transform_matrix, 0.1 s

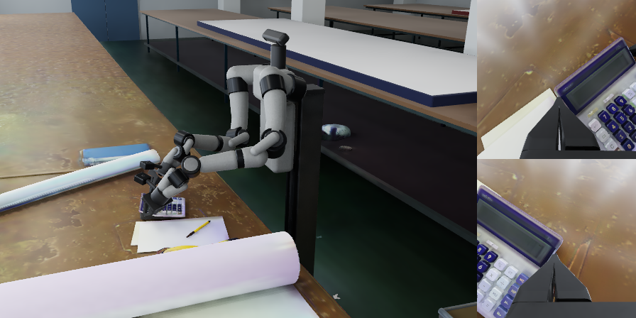R 567 71 26, 59 18 -79, 34 -94 4, 0. L 616 237 36, 43 -49 -76, -77 -64 -3, 0. Base. Camera 848 1864 823, -31 -89 -34, -94 33 0
right matrix: 0.730 0.344 0.591 0.567 0.294 -0.938 0.183 0.071 0.617 0.040 -0.786 0.026; gripper: 0.000
left matrix: 0.468 -0.770 0.434 0.616 -0.598 -0.638 -0.486 0.237 0.651 -0.032 -0.759 0.036; gripper: 0.000
base: 0.000 0.000 0.000

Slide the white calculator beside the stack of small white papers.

right matrix: 0.727 0.370 0.579 0.560 0.302 -0.929 0.213 0.080 0.617 0.020 -0.787 0.029
left matrix: 0.495 -0.740 0.456 0.606 -0.583 -0.672 -0.457 0.237 0.644 -0.040 -0.764 0.035
